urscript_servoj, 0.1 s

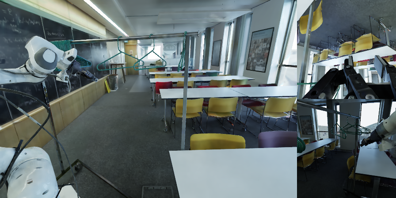R joints -7 -48 41 -129 -1 135 37, 409 311 599, 79 -5 -62, 4 100 -2, 41. Camera -21 -535 731, 70 65 -29, 67 -74 -3
servoj([-0.1230, -0.8297, 0.7104, -2.2511, -0.0110, 2.3558, 0.6530])
rq_move(135)

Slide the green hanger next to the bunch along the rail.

servoj([-0.3227, -0.7977, 0.9032, -2.0448, -0.0854, 2.3593, 0.8045])
rq_move(132)
